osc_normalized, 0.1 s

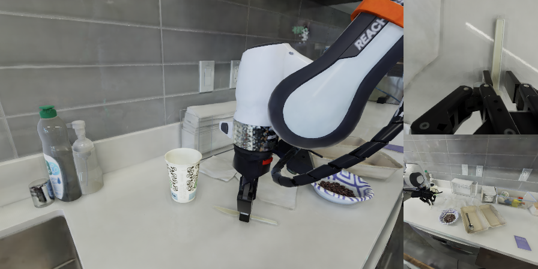R 460 165 13, 0 0 -100, -52 85 0, 24. Camera 230 488 345, 72 -59 -36, -63 -78 2

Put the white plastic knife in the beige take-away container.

[0.000, 0.000, 0.000, 0.001, -0.001, -0.008, 1.00]
